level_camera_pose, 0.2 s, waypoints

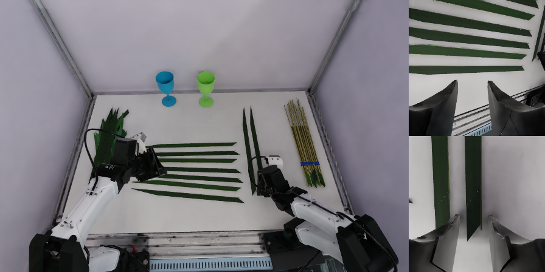R 240 966 387, -3 74 68, 100 1 3, 35. L -170 833 387, 41 75 52, 86 -51 7, 36. Camera 985, -1 84 55, 100 1 0
R560742347497574568600501503035 L457708347541575552586449507036

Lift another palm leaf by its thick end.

R560743346497576565600500504031
